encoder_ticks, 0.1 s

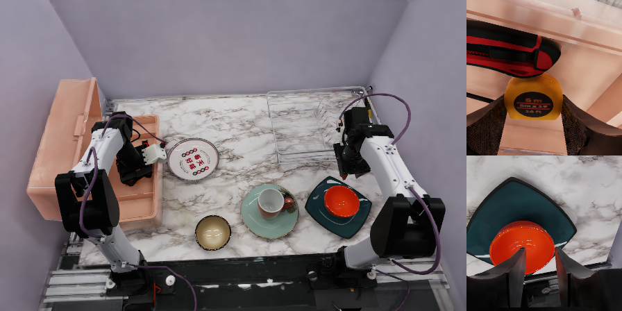R joints -4 85 72 -60 11 -7, 278 -357 137, 25 -19 -95, 1 -98 20, 34. L joints 5 102 80 -66 6 77, 325 360 94, 5 -7 -100, -95 -31 -3, 60. Camera -154 17 924, 55 -1 -84, -3 -100 -1
2000,3017,2862,1361,2168,1965,34,2102,3204,2961,1301,2112,2927,60

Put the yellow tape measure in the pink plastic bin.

2000,3017,2862,1361,2168,1965,34,2109,3194,2959,1301,2101,2918,19
